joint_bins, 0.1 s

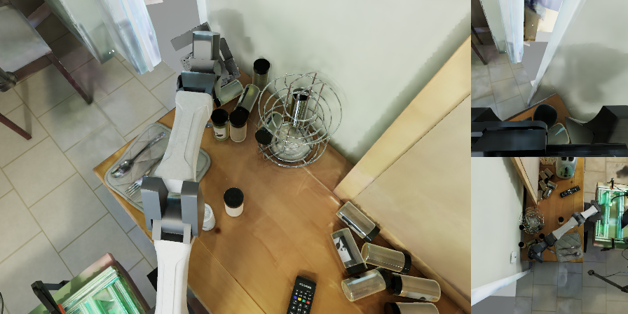R joints 43 144 140 -33 -4 -29, 485 440 57, 53 60 -60, 85 -41 34, 71. Camera 171 -14 732, 26 32 -91, 77 -64 -1

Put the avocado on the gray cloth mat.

128 130 128 130 128 128 248
